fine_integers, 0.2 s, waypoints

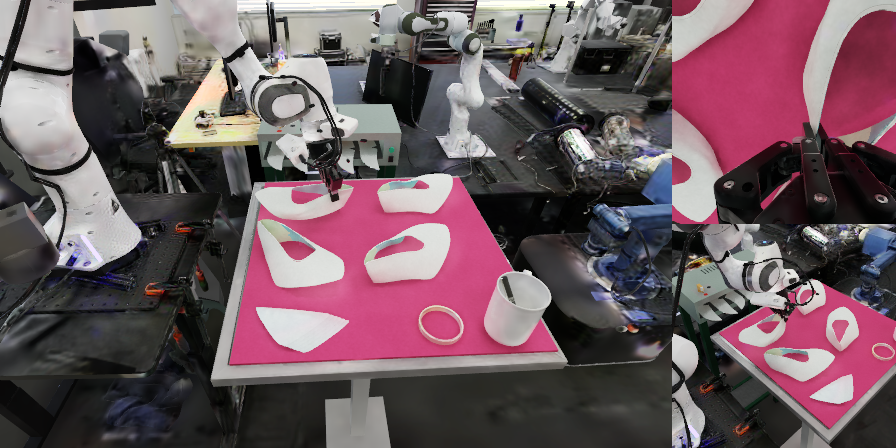R 550 119 82, 16 -11 -98, -34 93 -15, 7. Camera 531 -680 632, 2 78 -63, 100 -4 0
55026,11873,8173,-5336,29471,-1995,660

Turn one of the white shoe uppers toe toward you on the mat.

55813,12042,7291,-5253,29218,-1946,41
